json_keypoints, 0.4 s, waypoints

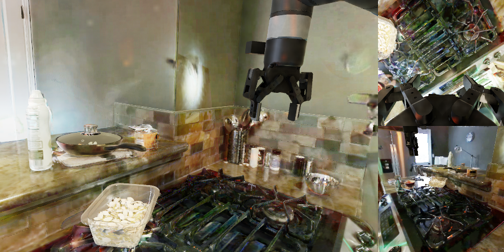R 368 -1 349, 5 -3 -100, -58 -81 0, 85. Camera 208 489 412, 61 -77 -18, -78 -63 5
{"arm": {"points": [362.3, 2.2, 468.6, 398.3, 41.6, 349.0, 337.3, -43.8, 348.6]}}

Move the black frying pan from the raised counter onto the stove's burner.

{"arm": {"points": [487.4, 23.4, 444.5, 535.5, 68.6, 331.4, 502.7, -31.0, 326.3]}}
